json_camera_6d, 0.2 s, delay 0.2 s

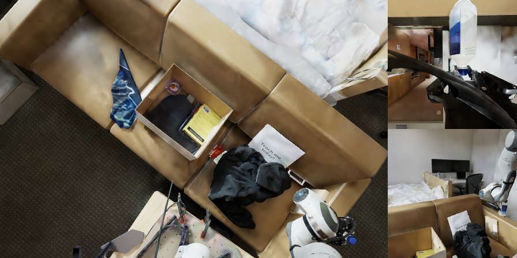R 657 464 1046, 74 62 27, 63 -77 4, 30. Camera 1505, 0 -7 -100
{"arm": {"position": [0.657, 0.464, 1.046], "rotation": [-0.237, -0.143, 0.961, 0.634, -0.772, 0.042], "gripper": 0.030}}

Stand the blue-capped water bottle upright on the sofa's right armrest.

{"arm": {"position": [0.663, 0.468, 1.059], "rotation": [-0.238, -0.139, 0.961, 0.634, -0.772, 0.045], "gripper": 0.000}}
